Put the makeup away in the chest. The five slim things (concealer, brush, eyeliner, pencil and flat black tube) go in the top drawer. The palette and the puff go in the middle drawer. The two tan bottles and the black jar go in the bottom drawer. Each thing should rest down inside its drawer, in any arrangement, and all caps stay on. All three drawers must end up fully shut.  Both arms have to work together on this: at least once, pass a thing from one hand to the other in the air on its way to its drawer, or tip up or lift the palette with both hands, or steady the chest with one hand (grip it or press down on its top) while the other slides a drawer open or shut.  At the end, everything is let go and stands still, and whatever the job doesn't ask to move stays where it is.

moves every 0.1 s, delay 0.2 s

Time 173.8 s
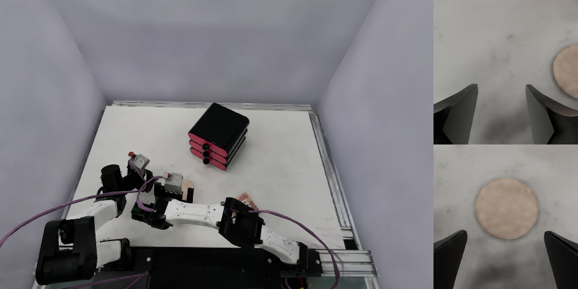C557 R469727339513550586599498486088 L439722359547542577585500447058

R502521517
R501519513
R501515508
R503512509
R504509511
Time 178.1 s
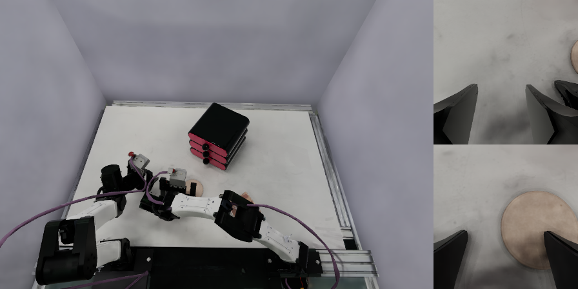C557 R471736349514549586599498486087 L439722359547542577585500447058

R498497498
R497497499
R497497499
R497497500
R497497500
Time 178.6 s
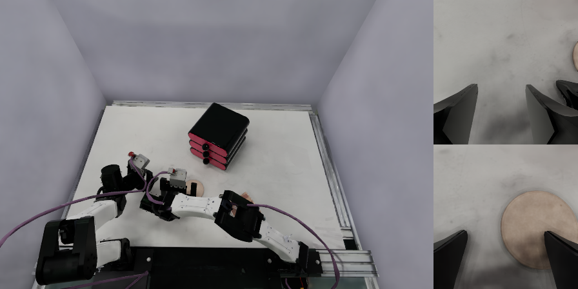C557 R472736348514549586599497485087 L439722359547542577585500447058

R497497500
R497497500
R497497500
R497497500
R497497500
R498497500
R498497501
R498497501
R498497500
R498498500
R499498500
R499498501
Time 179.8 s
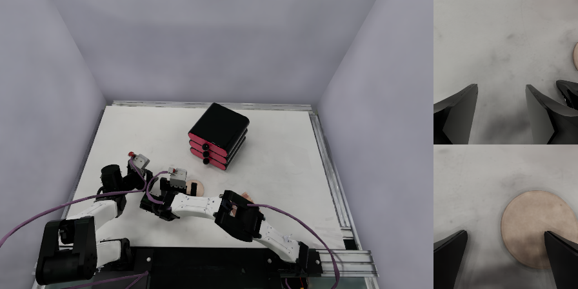C557 R472736348514550585599497485088 L439722359547542577585500447058

R499498501
R498477493
R497456485
R496447480
R494442476
R497461478503499499500
R502481483503499497500
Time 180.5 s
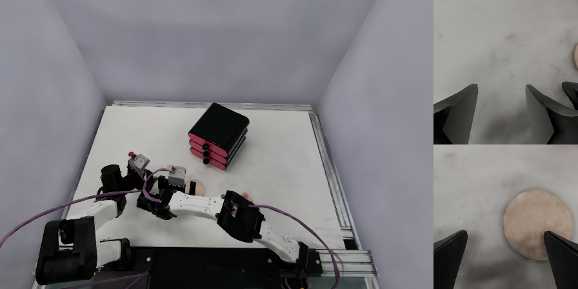C557 R470729346515552584599498484088 L439722359547542577585500447058

R507497489502499496500
R506502493503500496500
R505504493503499497500
R504506492503499497500
R504508491503498496500
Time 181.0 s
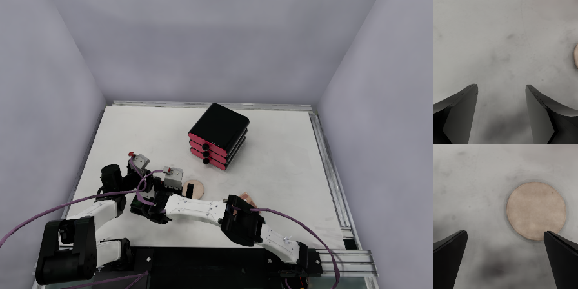C557 R469723341514552584599501484088 L439722359547542577585500447058

R502506492503498497500
R502504494503498497500
R501502496504499497500
R500500497504499498500
R500500497504499498500
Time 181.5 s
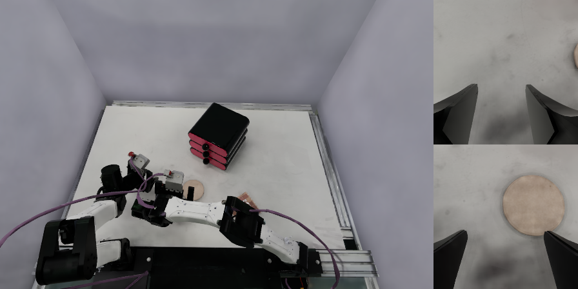C557 R470726339514553584599499484088 L439722359548542577585500447058

R500500497504498497500
R501500498504498497500
R501500498503498497500
R502500500503499497500
R502498503503500498500
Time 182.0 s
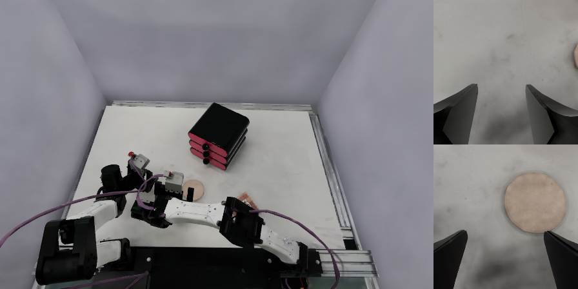C557 R469726338514553584599499484088 L439722359548542577585500447058

R502498504503500498500
R502499503
R501500502
R501501501
R501502501
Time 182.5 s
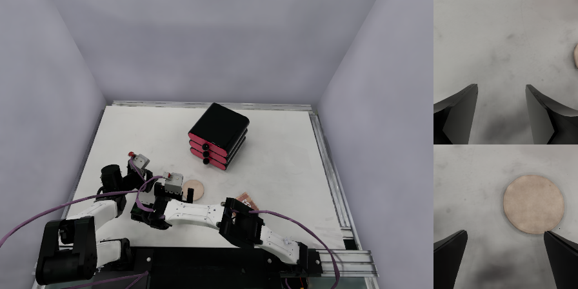C557 R469725338514550586599498485088 L439722359548542577585500447058

R501502500
R500502500
R500502500
R500502500
R500502500
R500502500
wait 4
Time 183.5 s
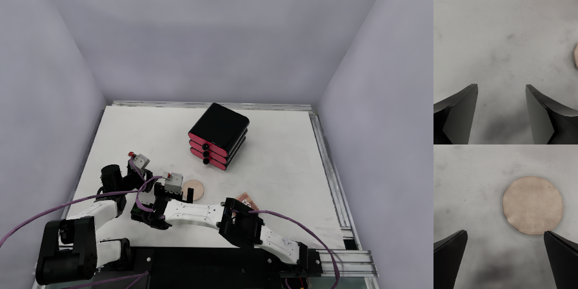C557 R470726338514549586599498485088 L439722359548542577585500447058

hold
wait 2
R505499503492498502500
R511499505485495502500
R518499507478493503500
R518491509474492506500
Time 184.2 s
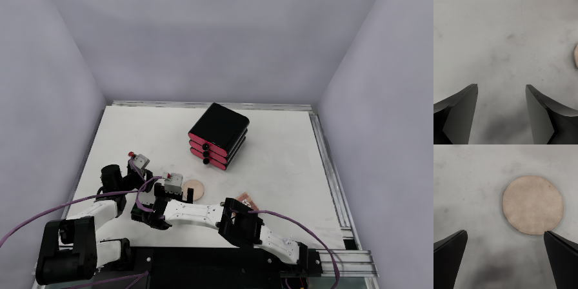C557 R470727338514551585599495486088 L439722359548542577585500447058

R507483507480494509500
R502483503481493510500
R502490498482492508500
R504495494481491506500
R502493495485493506500
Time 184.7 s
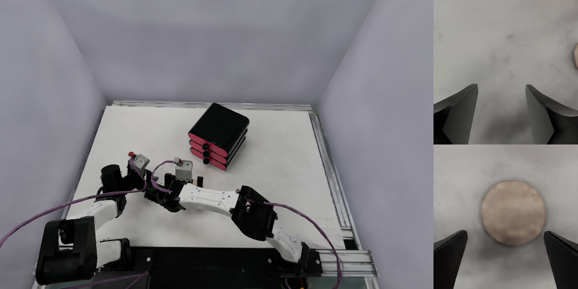C557 R478727343511569572599493491088 L439722359548542577585500447058

R502490499487495507500
R502488499488495507500
R503488498487495507500
R505487499487495507500
R505486499488496507500
